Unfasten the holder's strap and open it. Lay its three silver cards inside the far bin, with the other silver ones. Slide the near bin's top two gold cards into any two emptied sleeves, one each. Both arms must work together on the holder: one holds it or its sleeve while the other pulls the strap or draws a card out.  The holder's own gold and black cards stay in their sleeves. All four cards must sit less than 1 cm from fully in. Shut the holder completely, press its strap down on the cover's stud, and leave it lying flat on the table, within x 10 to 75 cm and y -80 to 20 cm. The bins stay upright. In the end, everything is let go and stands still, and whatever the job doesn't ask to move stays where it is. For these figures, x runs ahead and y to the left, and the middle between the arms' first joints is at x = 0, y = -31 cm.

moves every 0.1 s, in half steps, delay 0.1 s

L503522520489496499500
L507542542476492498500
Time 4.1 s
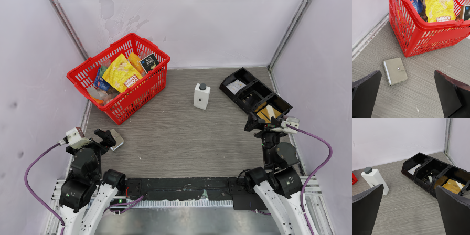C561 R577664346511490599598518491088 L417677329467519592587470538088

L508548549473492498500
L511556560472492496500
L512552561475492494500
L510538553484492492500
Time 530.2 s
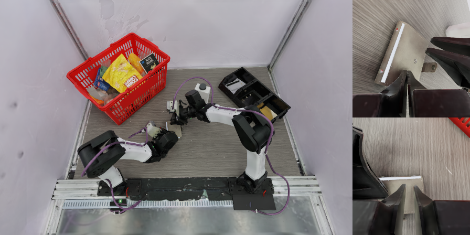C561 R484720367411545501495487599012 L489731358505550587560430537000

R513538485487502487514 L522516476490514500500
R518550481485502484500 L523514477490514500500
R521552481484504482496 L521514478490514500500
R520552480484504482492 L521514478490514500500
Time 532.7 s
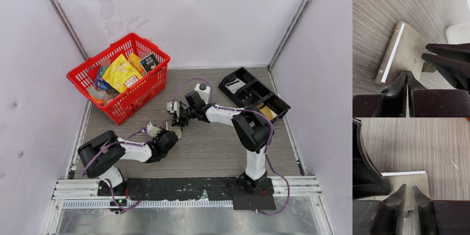C561 R487725364415552499495493600009 L489731358505550587560430537000

R573458497497492457500 L520516477488514501500
R574470494498494461500 L521516478490514500500
R577486491496494462496 L522516476490514500500
R575490495498496468500 L522516476490514500500
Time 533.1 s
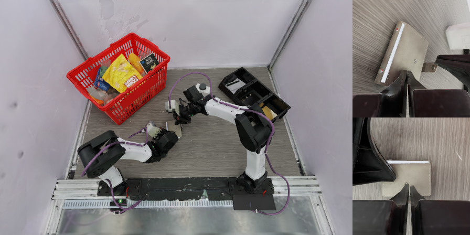C561 R492722363424565493488497599002 L489731358505550587560430537000

R567488501499496473500 L521514478490514500500
R556488504500498480500 L521514478490514500500
R542490505501500484500 L520516477490514500500
R533496507501502492500 L522516476490514500500
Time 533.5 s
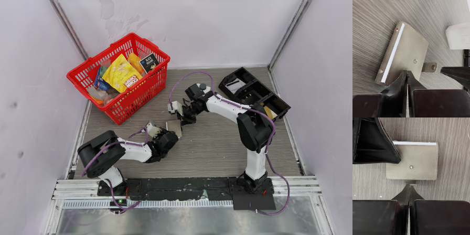C561 R500723363432573490485500599000 L489731358505550587560430537000

R528498506502502493500 L522516476490514500500
R526502508 L521514478490514500500
R528506506 L521516478490514500500
R526510505 L520514477490514500500
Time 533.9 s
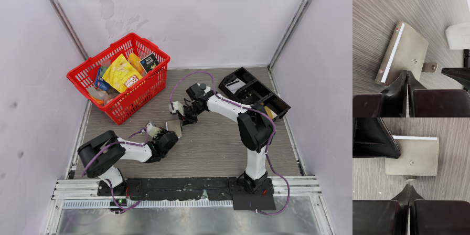C561 R502724363434574490485499599000 L489731358505550587560430537000

R522506506 L522516476490514500500
R519500508 L522516476490514500500
R516498508 L521514478490514500500
R516496508 L521516478490514500500
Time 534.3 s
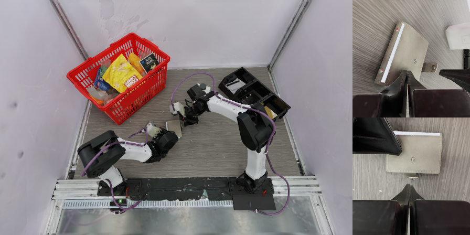C561 R503725363434575490485500599000 L489731358505550587560430537000

R516496508 L521516478490514500500
R515496509 L522514476490514500500
R513496507 L522516476490514500500
R510496503 L521516478490514500500
R506496498 L521514478490514500500
R504496495 L520514477490514500500
